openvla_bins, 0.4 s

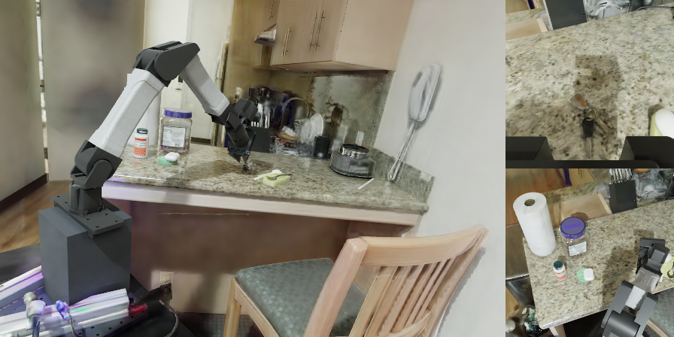R -38 -28 1102, 17 33 93, 94 23 -25, 23. Camera 351, 15 -95 -29

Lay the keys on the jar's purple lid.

137 130 159 132 120 124 99
